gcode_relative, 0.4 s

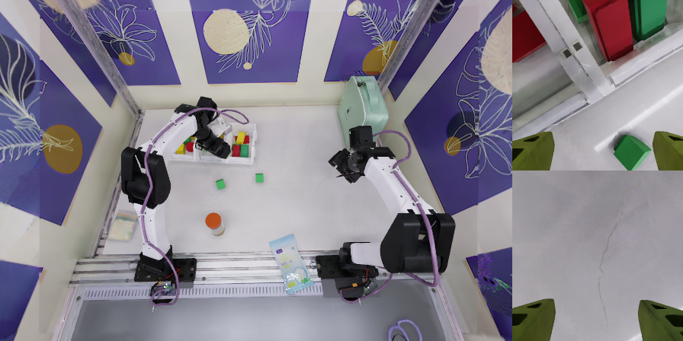R 317 -314 124, 41 -1 -91, -66 -69 -29, 50. L 416 139 108, 11 -23 -97, -58 -81 12, 60. Camera -112 -8 853, 51 0 -86, -2 -100 -1

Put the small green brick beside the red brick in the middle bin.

T1 G91 G1 X0.0 Y0.0 Z0.0 A0.0 B0.0 C0.0 S50.4
T2 G91 G1 X-24.3 Y-2.2 Z-9.7 A1.7 B5.1 C15.9 S60.0
